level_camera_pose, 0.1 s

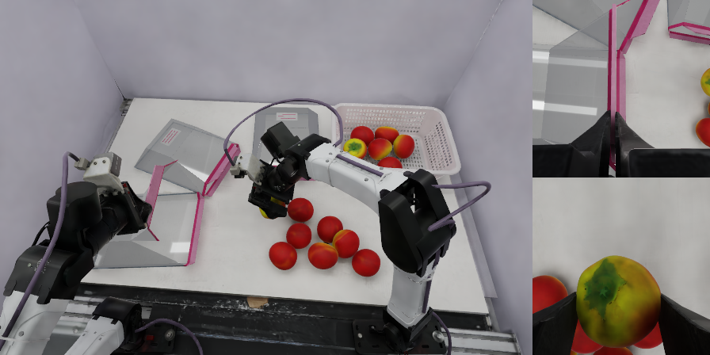R -3 736 432, -48 87 7, 17 1 98, 70. L -276 606 351, 15 50 85, 97 -26 -2, 3. Camera 838, -2 82 57, 100 3 0
R499684358452587507517501598070 L431651338515550585597474498003

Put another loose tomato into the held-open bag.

R499681358450586508517501598035 L431651338515550585597474498000
